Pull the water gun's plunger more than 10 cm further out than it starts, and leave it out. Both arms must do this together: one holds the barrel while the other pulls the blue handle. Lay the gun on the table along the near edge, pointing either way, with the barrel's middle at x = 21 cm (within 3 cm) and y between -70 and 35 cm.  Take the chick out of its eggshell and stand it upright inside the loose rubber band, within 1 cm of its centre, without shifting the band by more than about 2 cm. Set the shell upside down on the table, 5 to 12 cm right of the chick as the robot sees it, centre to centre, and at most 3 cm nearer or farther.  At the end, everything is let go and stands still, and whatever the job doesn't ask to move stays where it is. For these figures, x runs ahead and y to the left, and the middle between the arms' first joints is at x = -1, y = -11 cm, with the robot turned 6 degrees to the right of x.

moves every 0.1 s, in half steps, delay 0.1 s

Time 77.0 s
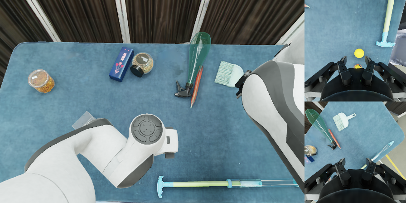C569 R572639301500600500570500429070e561546185 L498694278499600502501502400064e446549214

L491464478495504497500
L491464478495504497500
R499504497 L492462480496504498500
L492468480496504498500
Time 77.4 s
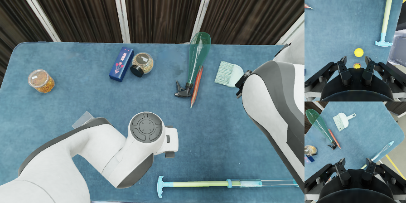C569 R572639301500600500570500429070e561546184 L497691278499600501502501400064e445548212

L493472478496504498500
L493478478495504497500
L493482478495504497500
L493484478495504497500
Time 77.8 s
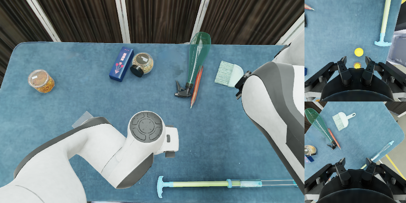C569 R572639300500600500571500429070e561546184 L497689278499600502502502400064e444548210

L492482480496504498500
L491484482
L491486487
L491492491
